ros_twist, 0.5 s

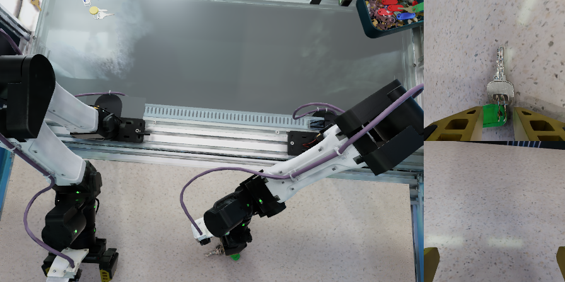R 375 -283 67, 91 -2 -41, 1 -100 8, 93. L 281 49 21, 65 -16 -74, -74 -35 -58, 23. Camera 168 4 752, -20 -2 -98, -8 100 0

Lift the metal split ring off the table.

right_twist: {linear: {x: 0.000, y: 0.000, z: 0.000}, angular: {x: 0.00, y: 0.00, z: 0.00}}
right_gripper: {position: 0.093}
left_twist: {linear: {x: 0.003, y: 0.001, z: 0.000}, angular: {x: 0.00, y: 0.00, z: 0.00}}
left_gripper: {position: 0.019}
